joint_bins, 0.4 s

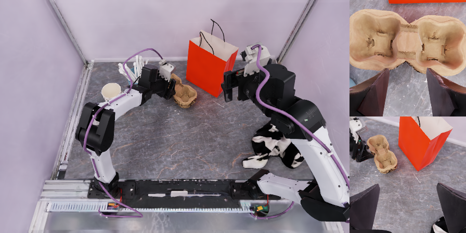R joints 35 63 93 -50 17 3, 263 -171 415, 90 29 -33, 33 -94 6, 86. L joints -24 107 74 -3 15 8, 450 60 122, 61 -56 -56, -65 -75 4, 53. Camera -172 4 953, 49 3 -87, 1 -100 -3

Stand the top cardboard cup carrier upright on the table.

128 128 128 128 128 128 255 127 146 145 126 130 132 153
